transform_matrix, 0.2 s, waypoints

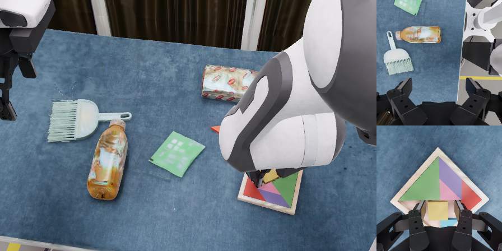R 407 -171 22, -2 0 -100, -58 82 1, 47. L 321 254 296, -4 -2 -100, -100 -5 4, 85. Camera -90 -79 820, 60 10 -80, 16 -99 0
right matrix: -0.816 -0.577 -0.019 0.407 -0.577 0.817 -0.002 -0.171 0.017 0.010 -1.000 0.022; gripper: 0.047
left matrix: 0.047 -0.998 -0.041 0.321 -0.999 -0.046 -0.023 0.254 0.021 0.042 -0.999 0.296; gripper: 0.085

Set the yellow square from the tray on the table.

right matrix: -0.811 -0.585 -0.001 0.414 -0.585 0.811 0.000 -0.170 0.001 0.001 -1.000 0.019; gripper: 0.006
